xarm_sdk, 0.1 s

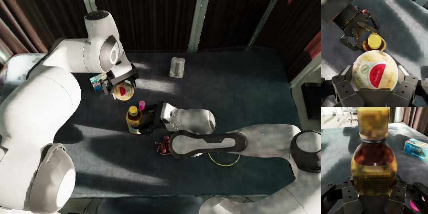R 445 70 105, 14 89 -43, 99 -16 0, 54. L 496 113 258, -21 -15 -97, -58 81 1, 76. Camera 21 -37 1142, 43 1 -90, 5 -100 1
right.set_servo_cartesian([444.9, 69.7, 105.1, 179.8, -64.4, 81.1])
right.set_gripper_position(536)
left.set_servo_cartesian([495.7, 113.1, 258.3, 179.7, -15.0, -144.4])
left.set_gripper_position(759)

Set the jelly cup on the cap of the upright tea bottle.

right.set_servo_cartesian([442.9, 69.6, 101.3, 180.1, -63.7, 81.1])
right.set_gripper_position(397)
left.set_servo_cartesian([494.8, 113.0, 258.0, 179.8, -15.1, -144.5])
left.set_gripper_position(760)
